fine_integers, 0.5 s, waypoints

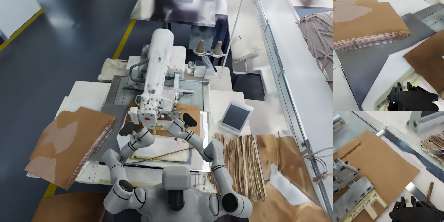R 438 -56 47, 28 -22 -94, -69 -72 -4, 20. L 380 295 59, 29 38 -88, 82 -57 3, 21. Camera -147 42 1201, 57 3 -82, 8 -100 1
43794,-5582,4746,27768,-11222,5249,2043,38018,29540,5946,-25331,-13351,-6559,2124

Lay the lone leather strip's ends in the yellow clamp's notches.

39138,-9582,2930,24260,-17098,3270,2100,36311,27842,4035,-20632,-19533,-4267,2115
